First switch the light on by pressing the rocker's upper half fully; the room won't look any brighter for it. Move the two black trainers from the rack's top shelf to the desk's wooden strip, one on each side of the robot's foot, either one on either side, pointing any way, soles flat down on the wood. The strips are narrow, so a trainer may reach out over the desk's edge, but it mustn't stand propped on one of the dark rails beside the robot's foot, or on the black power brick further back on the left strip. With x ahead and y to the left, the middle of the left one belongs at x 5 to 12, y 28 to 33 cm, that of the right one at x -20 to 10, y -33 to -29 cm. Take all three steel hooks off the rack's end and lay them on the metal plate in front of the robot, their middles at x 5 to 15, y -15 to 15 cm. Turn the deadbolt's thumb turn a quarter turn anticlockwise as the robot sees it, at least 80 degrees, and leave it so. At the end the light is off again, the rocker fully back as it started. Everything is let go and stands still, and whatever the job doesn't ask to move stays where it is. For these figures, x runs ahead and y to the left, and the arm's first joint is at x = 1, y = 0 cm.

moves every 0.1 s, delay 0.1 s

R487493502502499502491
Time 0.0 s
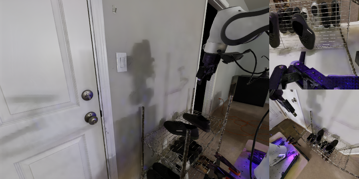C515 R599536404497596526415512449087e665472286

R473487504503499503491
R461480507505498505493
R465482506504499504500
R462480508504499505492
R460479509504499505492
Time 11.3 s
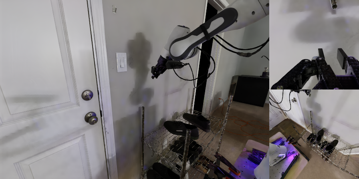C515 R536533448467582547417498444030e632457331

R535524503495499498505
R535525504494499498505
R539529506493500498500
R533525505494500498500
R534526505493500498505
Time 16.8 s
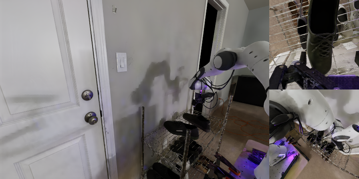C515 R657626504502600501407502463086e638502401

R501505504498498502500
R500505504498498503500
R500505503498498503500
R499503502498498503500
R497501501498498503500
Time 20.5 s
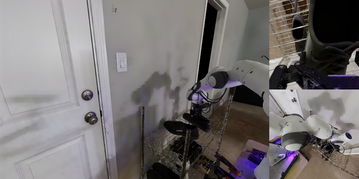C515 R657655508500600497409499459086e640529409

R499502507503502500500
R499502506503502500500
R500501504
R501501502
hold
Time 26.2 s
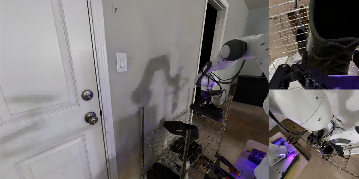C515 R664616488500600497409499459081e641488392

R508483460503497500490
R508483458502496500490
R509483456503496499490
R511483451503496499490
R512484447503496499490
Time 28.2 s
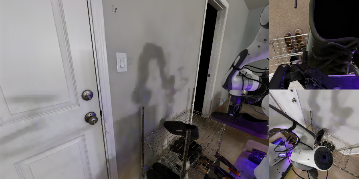C515 R680608427500600496412498452081e647461354

R509492461504496499490
R510493456504496499490
R508493465505496500490
R508493464505497500490
R508492462505496499490
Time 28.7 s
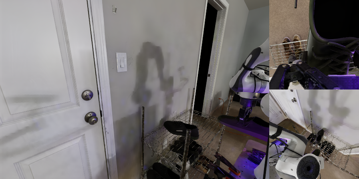C515 R684608413499600496413497450081e648459345

R510493457505496499490
R506493467505497499490
R506494466505497499490
R506496466505496499490
R507497466505496499490
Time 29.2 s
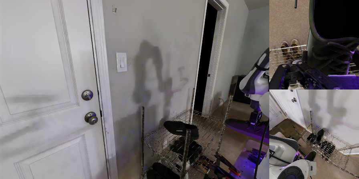C515 R688608400499600495414497449081e649457335

R507504472505497499490
R506508480506497499490
R504511487505497499490
R503508493504497498490
R504509496504498498490
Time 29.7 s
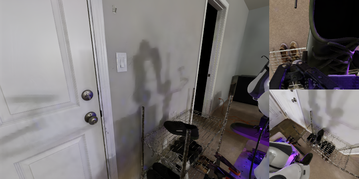C515 R690611390498600497415497447081e649457331

R505509498503498498490
R505510498503498498490
R505511498503498499490
R504511498503499499490
R503511499503499499490
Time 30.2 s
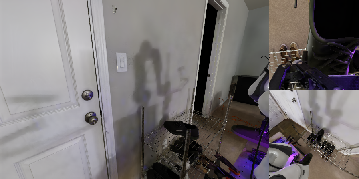C515 R691614389499600497415498447081e650457334

R502509500503499499490
R501506501503499499490
R501504502503499499490
R501502503503499499490
R501500503503499499490
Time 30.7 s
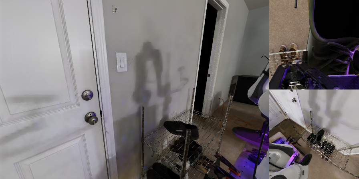C515 R691616388499600497415497447081e651458338

R501500503503499499490
R502500503503499499490
R501500502503499499490
hold
hold
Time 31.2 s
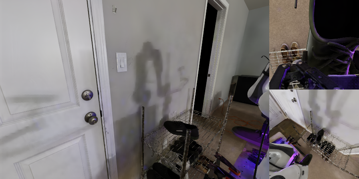C515 R692616388500600499416499446081e652458338

hold
hold
R500504501
R500509501
R500509500
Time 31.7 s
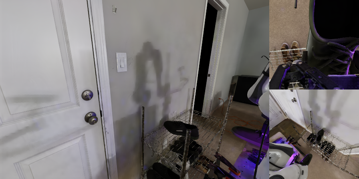C515 R692617388500600500416500446081e652458338

R501508499
R501505499499500499514
R502502500499500500506
R502501500499500500506
hold
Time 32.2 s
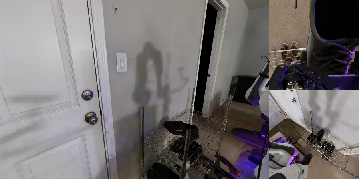C515 R691619388500600500416500446086e652458342

hold
hold
hold
hold
hold
hold
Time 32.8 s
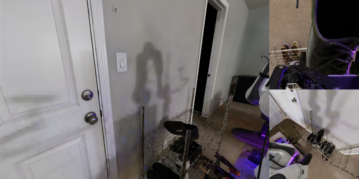C515 R692619389500600501416500446087e652458342

hold
R499488499
R499476500
R498461501
R497449503
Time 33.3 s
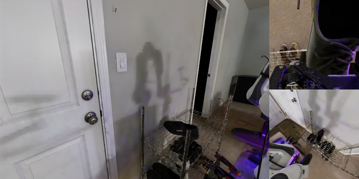C515 R692617388500600498417499445087e651458339

R494436506503502500500
R490427509503502500500
R490443506503502499500
R492461502503502499500
R495481497
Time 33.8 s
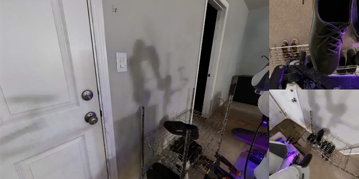C515 R691598392499600499417498445087e646457317

R496493494
R496498493
R496499493
R496499495
R497498497
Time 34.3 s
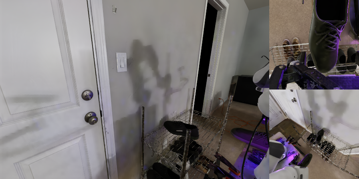C515 R691596391499600500416499446087e644458311

R498498498
R499498499
hold
hold
hold
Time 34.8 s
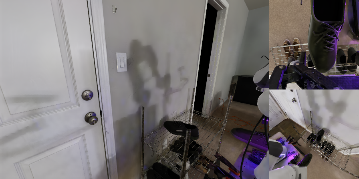C515 R690595391500600500416500446087e643458309

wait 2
R502500504499499499500e502499507
R505499513497498497500e505496518
R509497529495496495500e508494536
R511496550493494492500e512492558
R506499574491491490500e514493583
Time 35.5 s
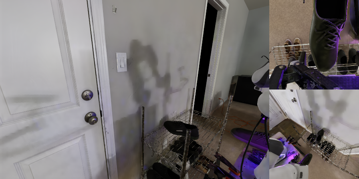C515 R690594394503600500417502445087e643458312

R494507595489488488500e513497605
R474519613489485488500e508505623
R449534625489483490500e501517633
R457534594491487494500e501518606
R439545593492487496500e494528605
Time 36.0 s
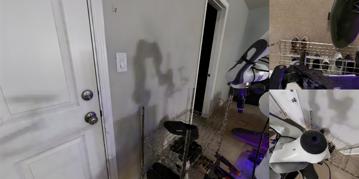C515 R681593426518598494428509431087e643458339

R419554591493486497500e484538602
R435543571495490498500e485533579
R411552569495489499500e478541580
R396560561495489501500e473548577
R420548546496492501500e478540559
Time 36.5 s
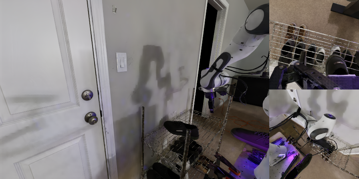C515 R652607452522597492441507420087e639467367

R410553539496492502500e474545557
R412553531496492503500e474546551
R415550525496493504500e475545545
R433542518496495503500e479538536
R460530512497498502500e486528526
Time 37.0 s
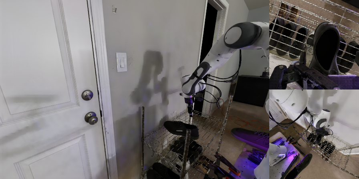C515 R618622462519598492451502413087e631478382

R482520509
R494513508
R497510506
R497509504
R497509503
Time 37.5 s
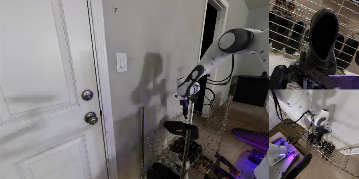C515 R612626464519598491452501412087e628483387

R497508501
R497505500
R498502500
hold
R499498500
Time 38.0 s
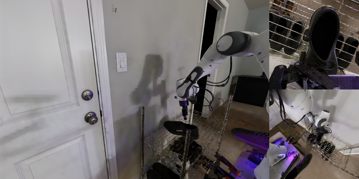C515 R611629465518598489451500413087e628485389

R500498499
R501498499
R501498499
R502498499
R501498499
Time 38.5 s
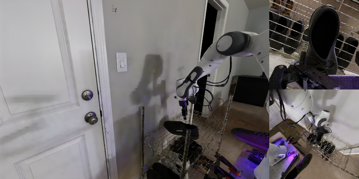C515 R610629465518598489451500413087e627485389

R501498499
R501498499
R500498499
R497512501
R494527503
R493539505500501500500
R491548508
R492550511502502501500
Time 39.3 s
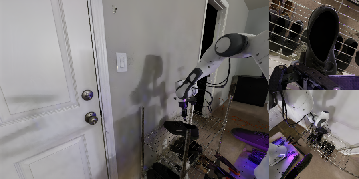C515 R610633464519597488452498412087e626487390

R494548512503503501500
R495535512503503501500
R496531511503502500500
R496527511504502500500
R496526511504502500500
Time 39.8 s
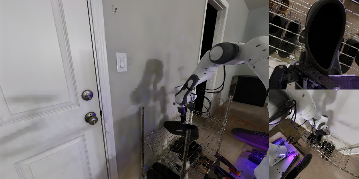C515 R609645464519597486451497413087e624496396

R496522510504501500500
R497521509504501501500
R497520509504501501500
R498520509504501500500
R498520508504501500500
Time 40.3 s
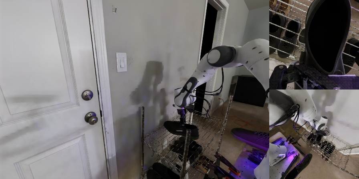C515 R609649464519597487451497413087e623499397

R498520508504501500500
R497520508504501500500
R497518508503501500500
R497516507503501500500
R497514507503501500500
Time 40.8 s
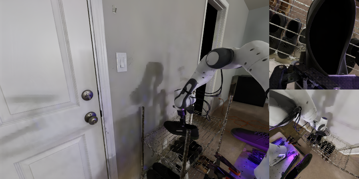C515 R609652465519597487451497413087e623501398

R497512506503501500500
R497511506503501500500
R497511506503501500500
R497510505503501501500
R498508504
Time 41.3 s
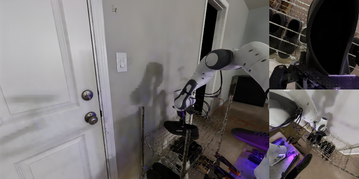C515 R609654466519597488451499413087e623502399

R498504502
hold
hold
R500498500
R500498499
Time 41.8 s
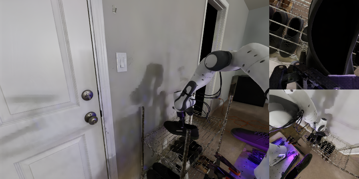C515 R608656467518598489450500413087e623504400

R500498499
R500498499
R500498499
R500498499
R500498499
R500498499
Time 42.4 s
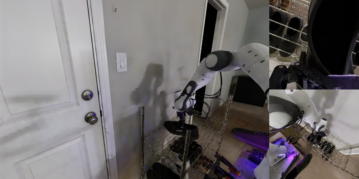C515 R608656467518598489450499414087e623504400

R500498499500499499460
R500498499500499499460
R500499498500500500460
R500500497500500500460
R500499497500500500460
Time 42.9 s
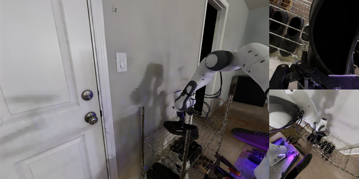C515 R608655467518598490450500413083e624504400

R500499497500500500460
R500499497
R500499497
R500499497
R500499497
R500490497
R501480498
R501463499
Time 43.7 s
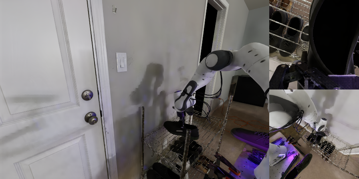C515 R608655466518598490450500413083e624503399

R502448501
R503435500
R504427496
R505424493
R505424492
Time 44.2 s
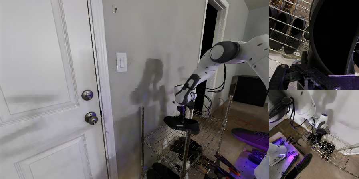C515 R608639467519598492450502413083e625493394

R505444493
R504464494
R503483495497500501490
R502493497497500501490
R501496499497500501490
